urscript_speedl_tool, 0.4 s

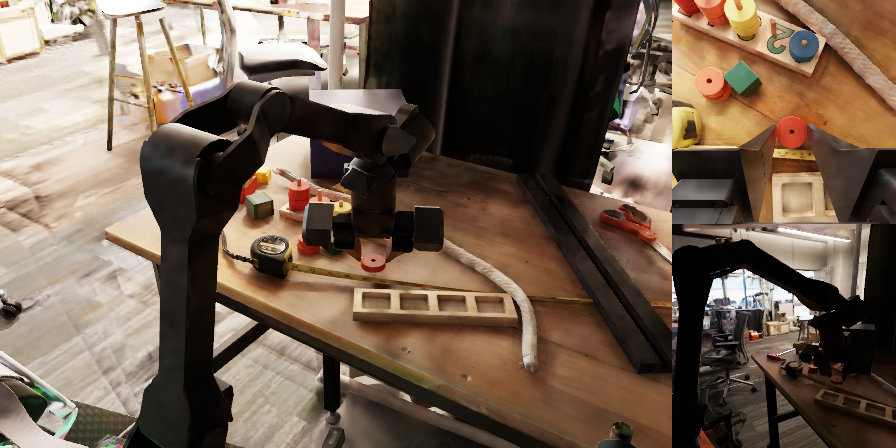R 53 486 760, 4 91 41, 100 0 -9, 33. Camera 519, 0 50 87, 100 0 0

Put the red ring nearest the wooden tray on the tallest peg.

speedl(in_tool([0.054, -0.023, -0.043, 0.00, 0.00, 0.00]), a=5)
rq_move(177)
